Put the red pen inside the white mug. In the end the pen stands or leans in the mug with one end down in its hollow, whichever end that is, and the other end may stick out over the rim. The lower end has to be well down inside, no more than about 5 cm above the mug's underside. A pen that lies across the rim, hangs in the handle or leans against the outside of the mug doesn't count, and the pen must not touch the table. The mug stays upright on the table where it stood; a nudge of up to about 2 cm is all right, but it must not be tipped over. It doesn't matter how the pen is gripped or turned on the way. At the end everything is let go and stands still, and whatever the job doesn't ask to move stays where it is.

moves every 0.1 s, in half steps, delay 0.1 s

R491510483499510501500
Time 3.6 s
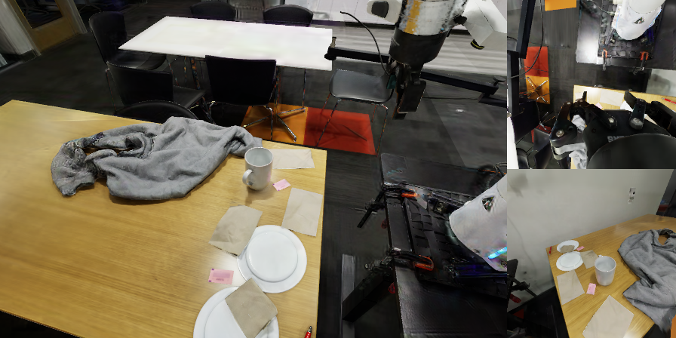C547 R575568364522596518486522403087e672473314

R483522466499520501500
R472536443497532503496
R462548428497540506500
R463546435497536506500
R462550434497540506500
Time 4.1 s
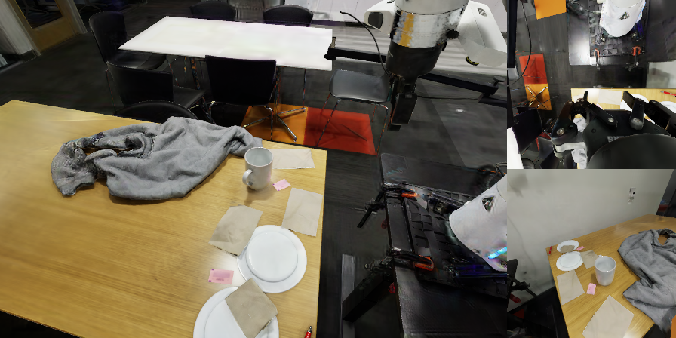C547 R573572357523596514472520406083e669472314

R460550432497544506500
R463544441497538506500
R462548436497540506495
R460552432496542507495
R463546441496538507500
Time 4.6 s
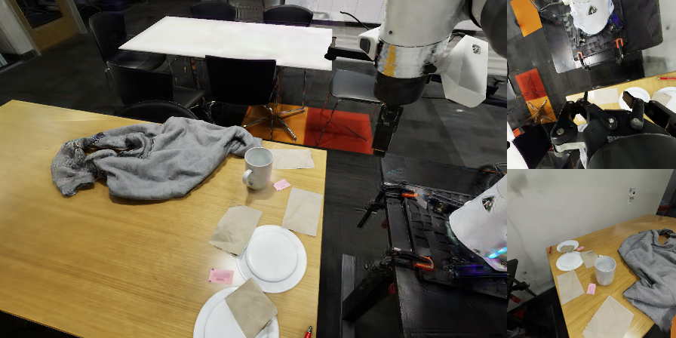C547 R568580345523597508451518415080e661470315

R462550436497540506500
R460552432497544506500
R465548439497538506500
R463552435496540504495
R463556432494542506495
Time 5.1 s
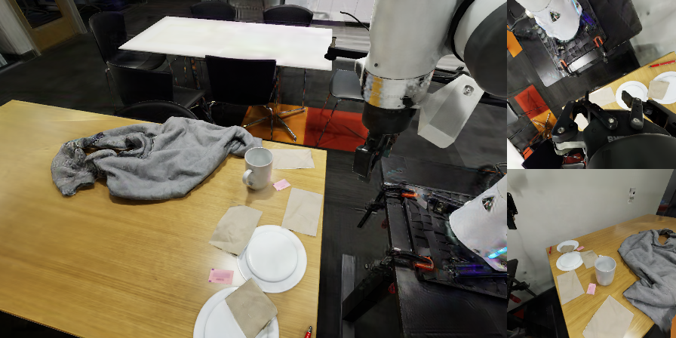C547 R562589334521598501432516429078e653468316

R466548441496538507500
R465552436497540506500
R463556432497544506500
R467550439496540504500
R466554435496540504500
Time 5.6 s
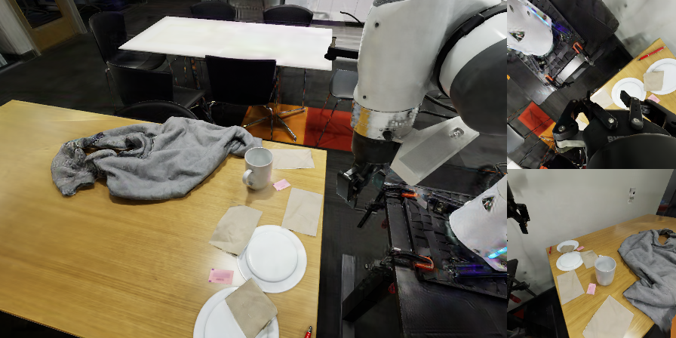C547 R557598323518598495416512447073e645467317

R465558434494544506500
R466550441496538504500
R467556436496540504493
R465558434494544506493
R466552441494540506495
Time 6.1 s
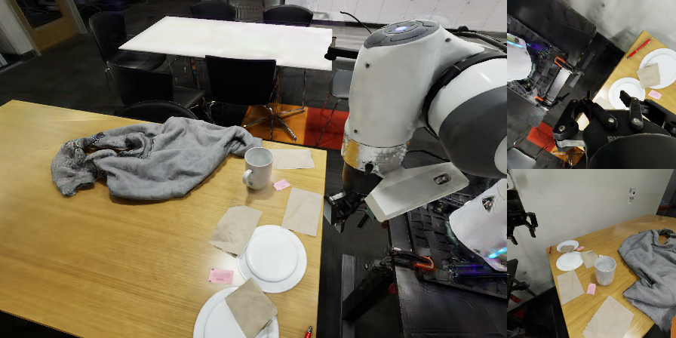C547 R552607313513599489406509467069e635467319

R466556438496542504500
R463560435496544504500
R466552441496540504500
R463558435494540506495
R460560432494544506495
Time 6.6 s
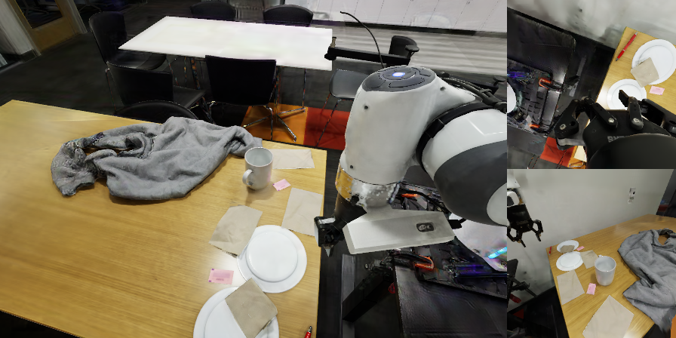C547 R547617303507599486401506491066e623468320

R462552439493540504500
R460558435493542504500
R456562434493544504500
R460556441493540504500
R460564438493540504495
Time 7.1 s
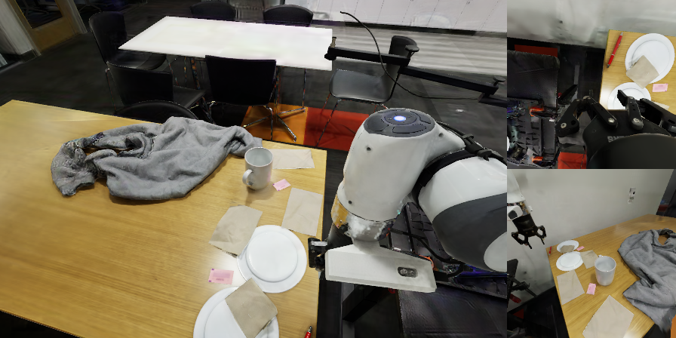C547 R543626292500599483401503515061e611472320

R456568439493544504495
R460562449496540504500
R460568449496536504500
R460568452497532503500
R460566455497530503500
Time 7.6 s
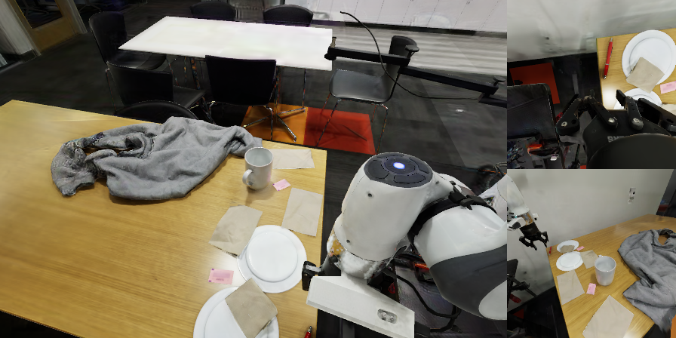C547 R539637282494598481407501536056e597479317

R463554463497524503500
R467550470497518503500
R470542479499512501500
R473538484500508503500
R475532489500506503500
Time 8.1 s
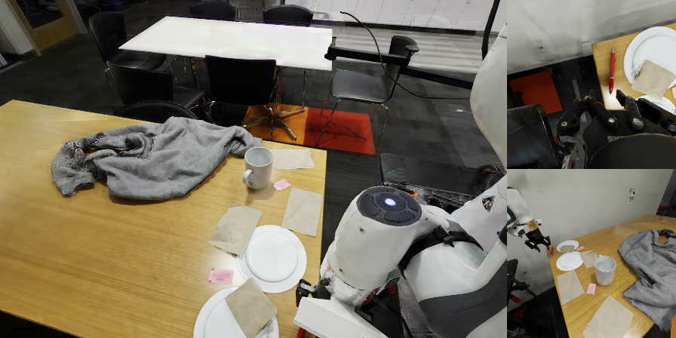C547 R536646276492598481410502544056e588487313

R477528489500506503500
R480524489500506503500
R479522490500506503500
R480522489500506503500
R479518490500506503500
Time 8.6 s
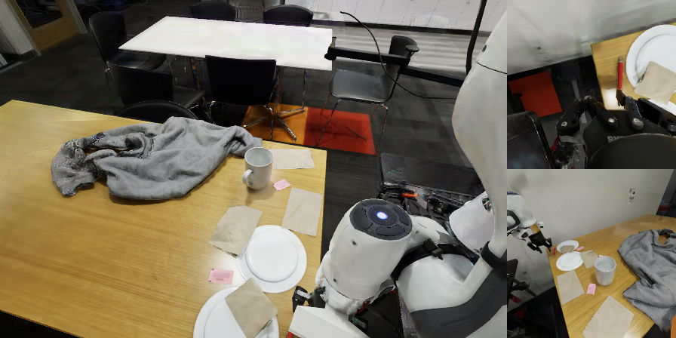C547 R535650275492598481411502545056e584491311

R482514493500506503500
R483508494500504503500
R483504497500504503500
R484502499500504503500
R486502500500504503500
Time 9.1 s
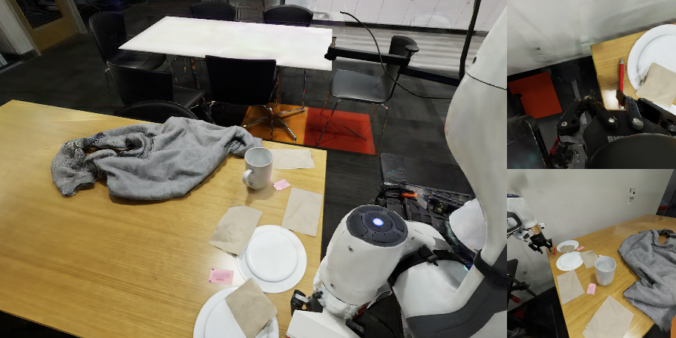C547 R534652274492598481411502545056e582492310

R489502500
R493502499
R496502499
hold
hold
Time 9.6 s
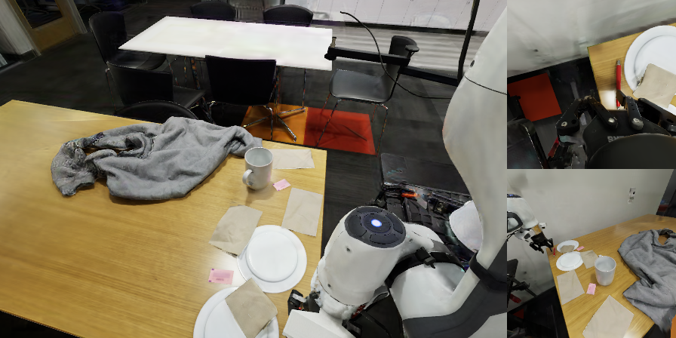C547 R532652274491598481411501547056e582493310

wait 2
R497498506500500500493
R496498510500500500493
R493498516500500500494
R492498517
R492498520
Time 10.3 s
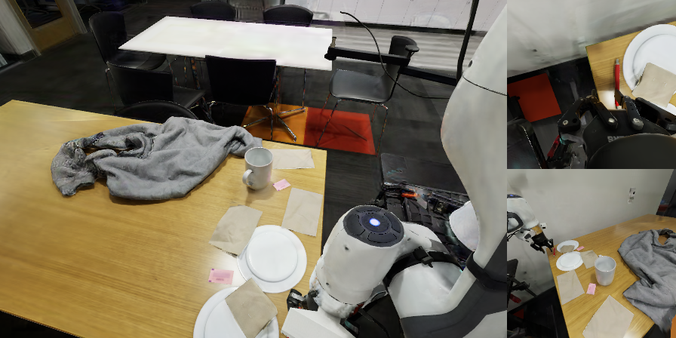C547 R531652275491598481412500547049e582493310

R492498520
R490498521
R492498520
R492498520499492501495
R492500520500492500495
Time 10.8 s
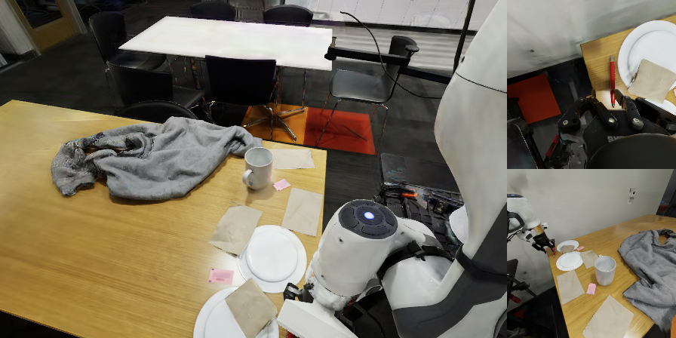C547 R530652277490598482413500549049e582493311

R490500521499492499500
R492500520499492499500
R492504520499492499500
R493506518499490499500
R494508517499490499500
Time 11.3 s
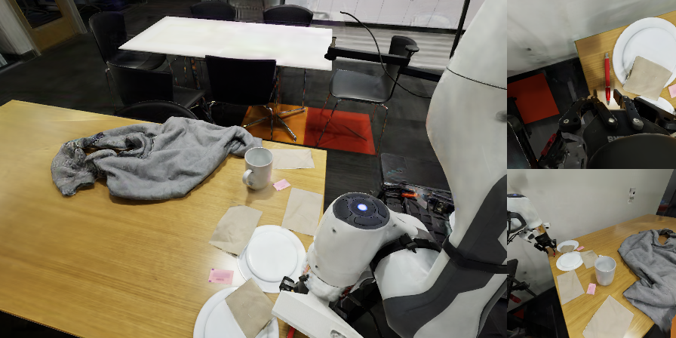C547 R528652281489598482413499549044e581493313

R494508514499490499500
R496510513499490499495
R494512511499490499495
R496516510499490499500
R494516508499490499500
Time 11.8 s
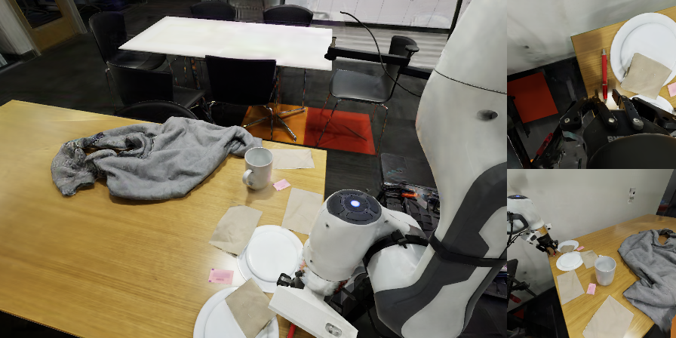C547 R527654283489598482412499548039e580494314

R494518506499490499500
R496520504497492500500
R496520501497492500500
R496520501497492500500
R496518499497492500500
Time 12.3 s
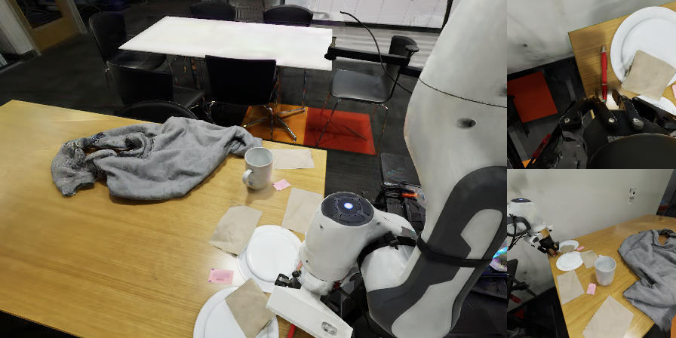C547 R526657284490598482412500547039e578497315

R496516499497492500500
R496514499499492501500
R500500500500500500500
R500500500
hold
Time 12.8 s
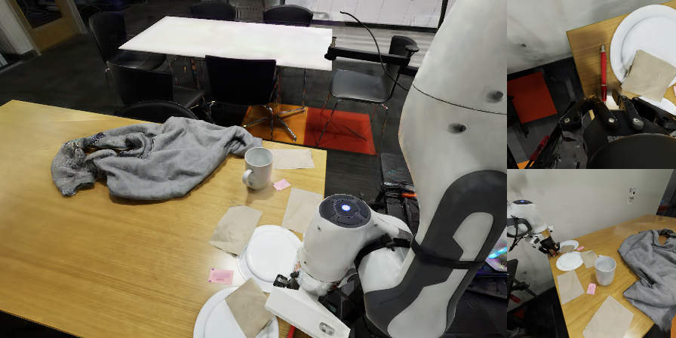C547 R526658284490598482412499547039e577498315

hold
R500500500500500500460
R500500500500500500460
R503500500500500500462
R504502501500500500473
R504502501500500500483
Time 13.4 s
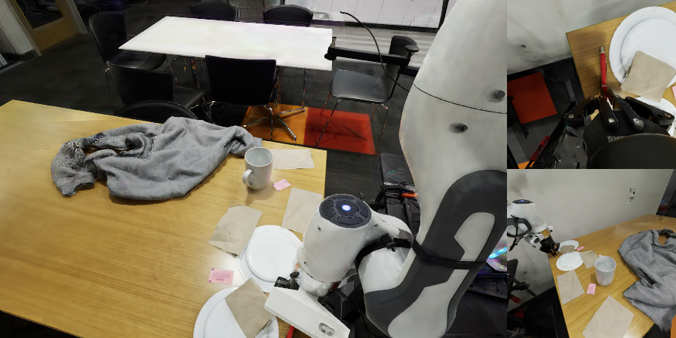C547 R525658284489598482412499548014e577498315

R504502501500500500488
R504502501500498500488
R504502501500498500488
R504502501
R504502501
R504502501
R504502501
